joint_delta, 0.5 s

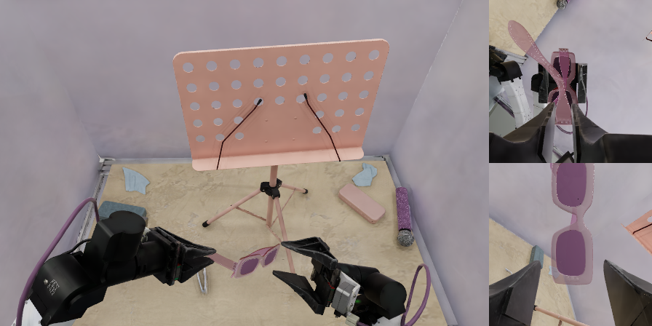R joints 21 48 23 67 -62 -15, 169 -81 353, 2 96 29, 59 -24 77, 66. L joints -43 62 94 -68 10 -106, 157 75 413, 48 -67 -57, 62 -21 76, 15. Camera -126 2 1017, 65 0 -76, -1 -100 -1

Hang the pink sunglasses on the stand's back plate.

R505504502494504499501 L500500500500500500485
